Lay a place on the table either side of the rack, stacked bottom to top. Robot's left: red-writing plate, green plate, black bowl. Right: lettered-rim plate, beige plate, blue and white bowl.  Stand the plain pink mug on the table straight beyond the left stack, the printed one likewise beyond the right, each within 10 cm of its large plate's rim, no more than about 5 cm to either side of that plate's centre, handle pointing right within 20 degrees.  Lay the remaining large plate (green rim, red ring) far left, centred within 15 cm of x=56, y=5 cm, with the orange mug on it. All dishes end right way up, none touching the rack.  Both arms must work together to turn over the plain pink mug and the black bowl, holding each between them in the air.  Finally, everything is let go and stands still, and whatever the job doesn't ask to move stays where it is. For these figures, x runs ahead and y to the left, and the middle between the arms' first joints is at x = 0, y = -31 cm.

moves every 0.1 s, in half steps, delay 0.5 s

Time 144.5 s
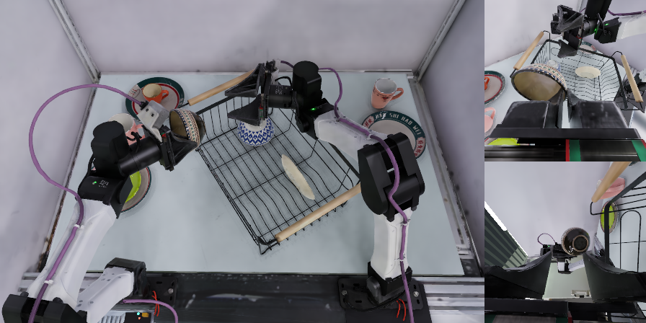C559 R491671390402510515508599489065 L468677365575526561566480428006

R620570421521472421492 L371578479465510580494
R631566416521466416494 L365572480467514579494
R639566421521460412491 L357566483466514578494
R645568422518458408494 L352562486465514576494
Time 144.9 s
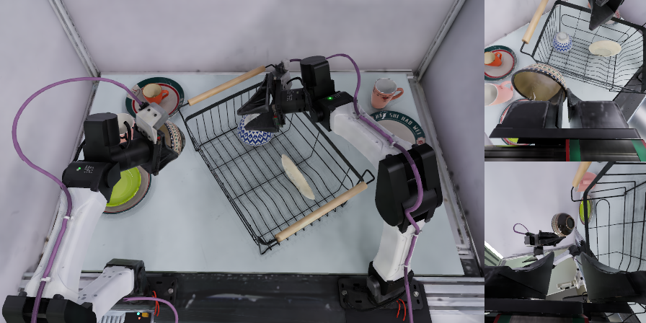C559 R501677381406533511533594502055 L454686363559556558574493433006

R638572426515456411491 L362558489465514569494
R632572428512456413494 L373554492466512563494
R602562437505462429494 L406542493473512547494
R575552442498466444500 L434530492479510534494
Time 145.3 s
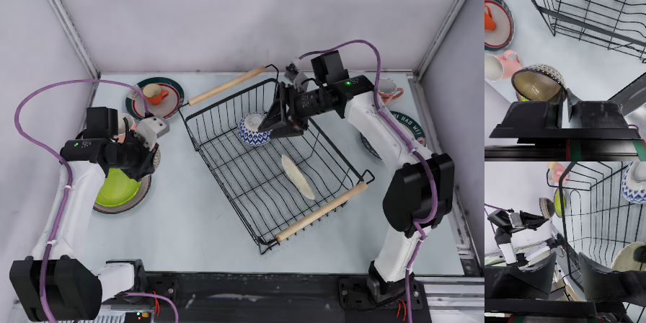C559 R517681374424564511564572526044 L433703361531587539572506430006

R547540450491476463500 L458510493488506522494
R530534453487482475500 L472500494494504513494
R524528459482488483500 L481494495498502508494
R519524462482492486500 L485492495499500506494
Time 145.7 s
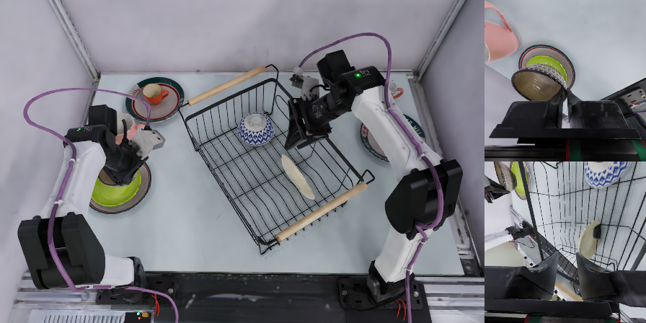C559 R531688369446584511578545543037 L419714360509597522566511426006

R516520462481492488500 L485492495
R513520461481494488500 L487492494
R512518462482494490500 L487492494
R509516469484496493500 L492492495
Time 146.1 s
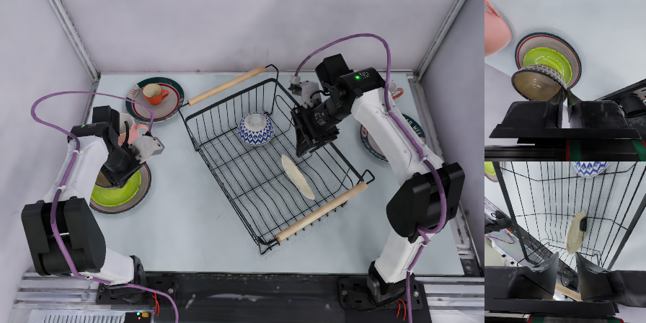C559 R535691368455589512580534550035 L416716360503598518563512423006

R507514477485498495500 L497494495
R506510487491500496500 L500494496
R501506494494500499500 L501494497
R500506500 L500494500
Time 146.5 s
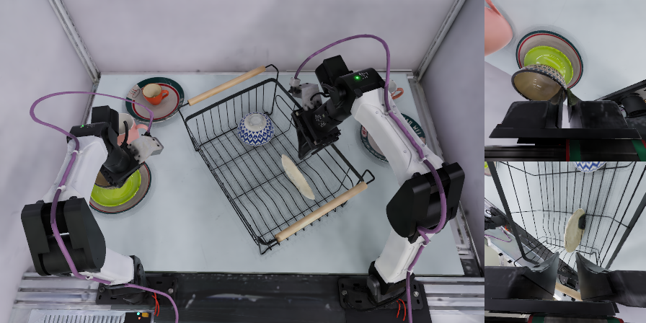C559 R536691366457590509579532551035 L415716359502598518563513424006

R498506504 L499494503
R499506506 L500494504
R498504504 L499496503
R498502504
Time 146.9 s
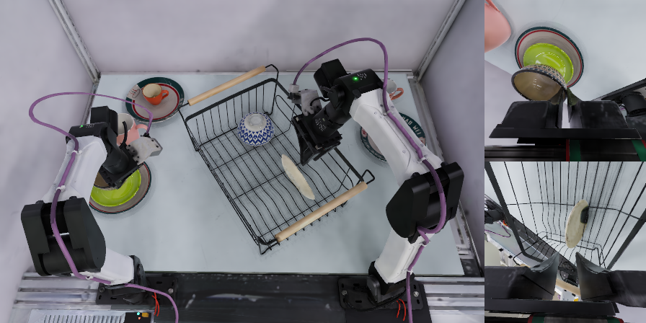C559 R537692363459591504579533551035 L414716359501599516563512423006

hold
hold
R484518508504502502500 L503520508503502505494
R470536516508502502500 L502540515505502508494
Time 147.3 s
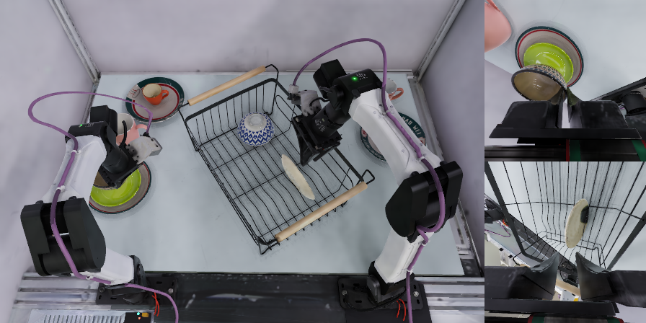C559 R537693363460591503579533551035 L414715359501599517563512423006

R461554513508502502500 L503552512504502510494
R455556511509502504500 L505562504500502507494
R464546511509504504500 L507556500
R474538511508506502500 L506552501
R483522511508506502500 L506548499497500502494
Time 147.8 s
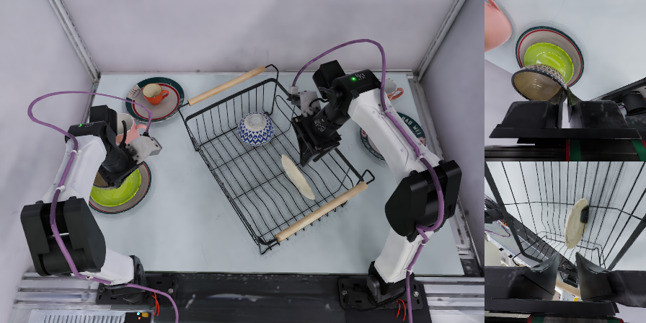C559 R536697363460592502579534551035 L413716360500598518563514424006

R488514507506506501500 L507548496
R491504508506504501500 L506540494
R493498507506504501500 L507534493
R494496509506504501500 L507528496496500500520
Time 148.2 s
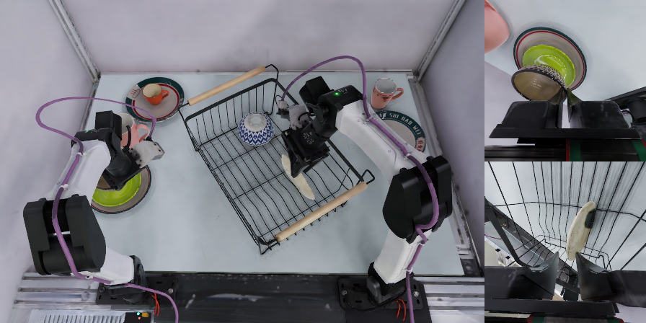C559 R531706361460592500579534552035 L413721360498598519562516423006

R495496508506504501500 L507526496496500500520
R495494508506504501500 L507526496496500500519
R494494506506504501500 L511526491492500498500
R496494505 L510526486492500498500
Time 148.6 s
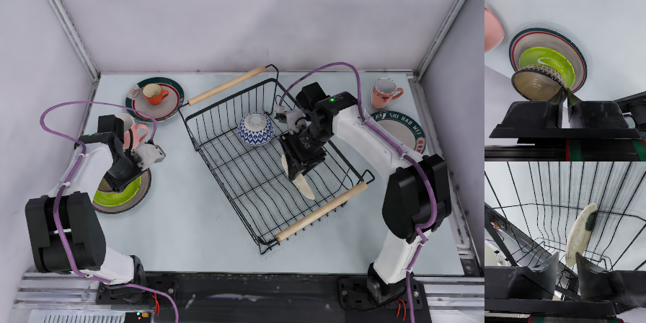C559 R531708361460592501579534551035 L413724360498598518562516423007

R498494504 L509522485491498496500
R499492503 L504514488493498497500
R499490503503500501465 L506480480492498498500
R500490500503500501465 L509454466489498497500
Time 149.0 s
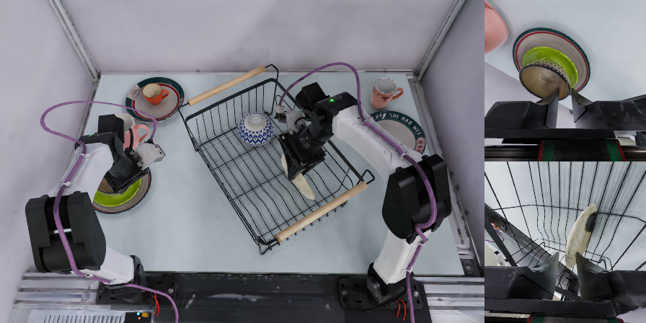C559 R530708361460592502579534551035 L413724361496598520562518423026

R500492500501500502479 L519416470491496496500
R499492498501500502495 L524380482499492494500
R496494493498498504495 L563366522511484488506
R495494489496496505495 L597374546519474481506
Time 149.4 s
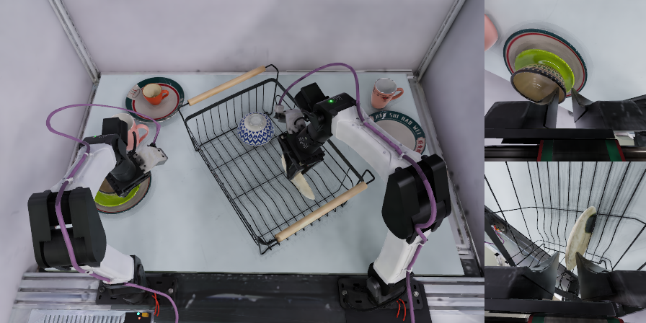C559 R530709362461592503580533550014 L414727359496599515562514423026

R504476488486496516495 L626388558519470474509
R514460489476498526495 L634400560519466470505
R513432494480498529495 L632410561518462468509
R508412497484498527495 L634412565520462468506
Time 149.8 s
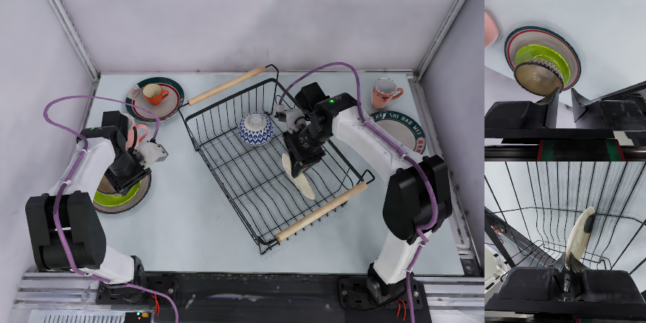C559 R530708362461592504580532551006 L417715359497599515564514424027

R493398497501494521495 L640422573523462469509
R481390493513492520495 L642430581523462469505
R483386487522492520495 L644456587523460472508
R484374482529492520495 L644470599524460474506
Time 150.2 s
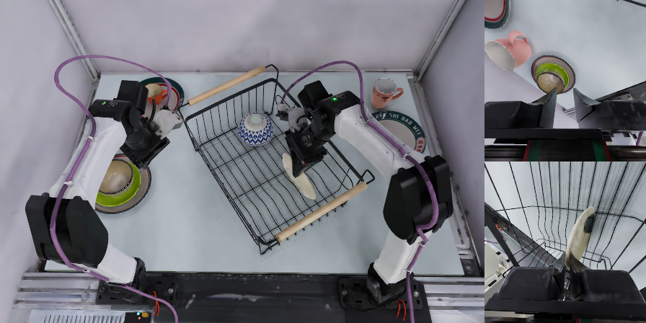C559 R532704362455589500578539548006 L437699371505596529573516433036

R503356489550486512495 L644494603525460475509
R517348497565480502495 L644506606526462477506
R553368514580476488495 L639522607528464478508
R587394533589474473495 L636528606528466478506
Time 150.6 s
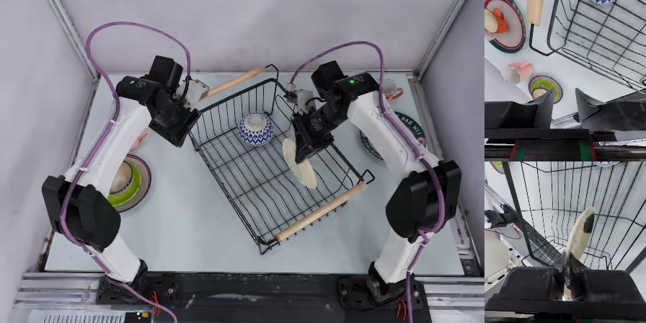C559 R531687363447585507574542552006 L463691384514591539584510446047

R624448555587474458495 L624532604528470478508
R647482581584476450495 L614530604527472476505
R654536597571476444495 L583516588525478480505
R648568606560476441495 L559502572523482484500
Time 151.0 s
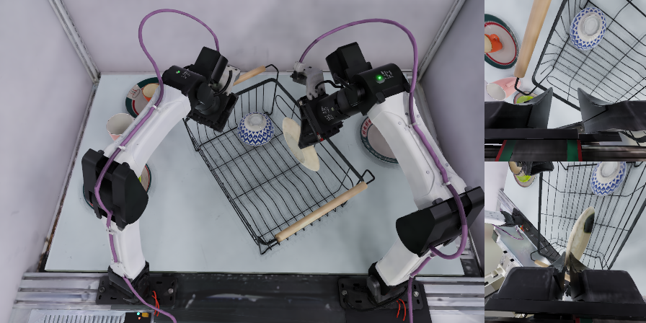C559 R533664362442577529568525569006 L486698396515588546591506459057

R634590610550474443495 L533480553520488487500
R629596608546474448495 L520464539519492488500
R628592607545474451495 L512458530516494492500
R628588604546474453495 L510460527515496493500
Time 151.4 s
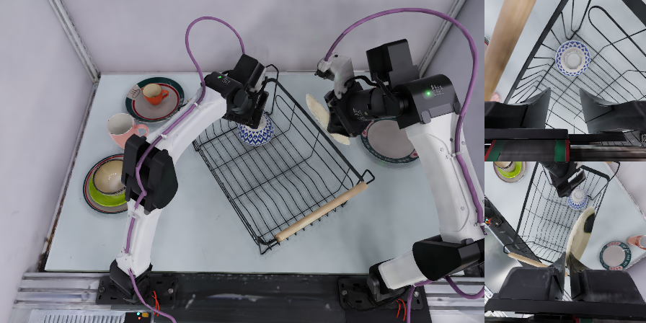C559 R551661366452573549564491576006 L501709406515584551595503468063

R631580605550474452495 L509460525515496493500
R632576606552476451495 L507466522513498494500
R635574607556476446495 L504474518510498496500
R638574608558476442495 L503480512508498497500
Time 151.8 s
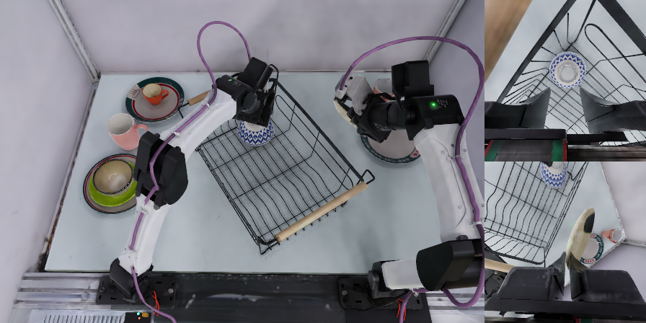C559 R571681375465577554552469579006 L504711410515583554596501472064

R626584593553476441495 L501486509
R617588578548476442495
R578582550533478454495
R550576528519482467495
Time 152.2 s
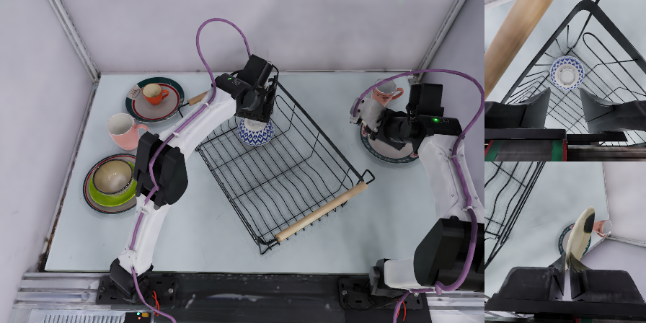C559 R591697384477574563538447576006 L505708412516580557596500473064

R526536524515486479495
R519510523515490486495
R519494523513494490495
R516496518512496493495
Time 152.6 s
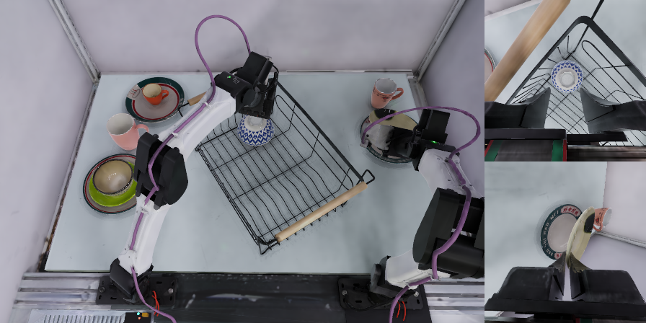C559 R607717390488570571519432571006 L505706413516578560596500473064

R513502513507496496495
R512504511505498497495
R510506508
R506506506
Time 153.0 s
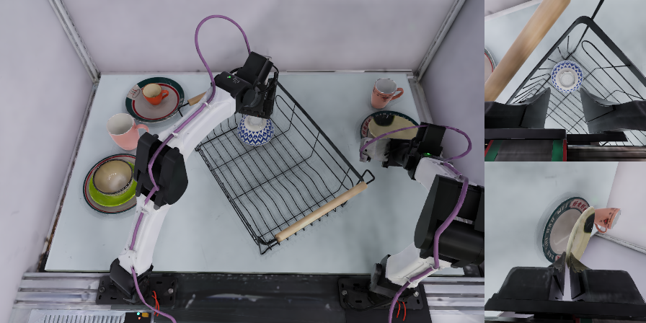C559 R609721391489568573510428569006 L505706413516578560596500473064

R500502504
hold
hold
hold
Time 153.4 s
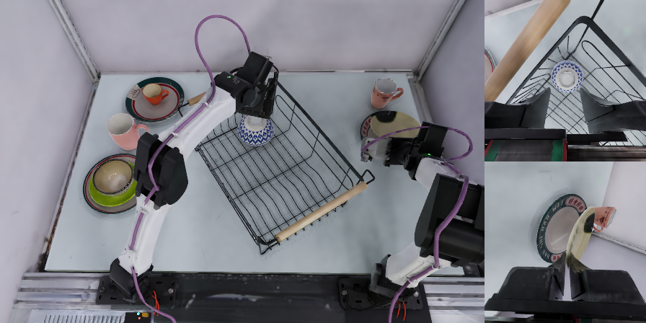C559 R611722392490566574508426567006 L505706413516578560596500473064

hold
hold
hold
R499514503504500500495 L510510513503500498500
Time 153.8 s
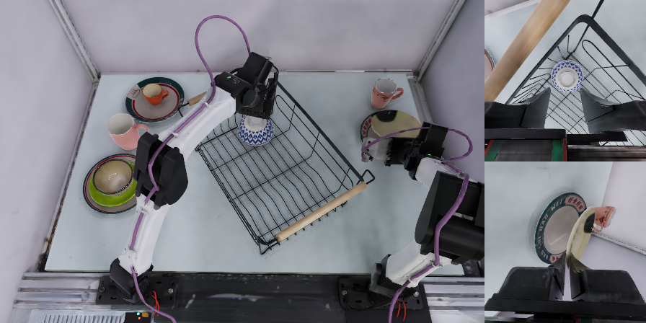C559 R611721393490565575507425566006 L505707413516579560596500473064

R500528507512500500495 L520522528508498495500
R498542504509500499495 L520540532510498496500
R499544503506500501495 L519560531506498499500
R501524506 L513572520
R504512510507500500495 L507570512499498503500
R501512506 L503556505498498504500
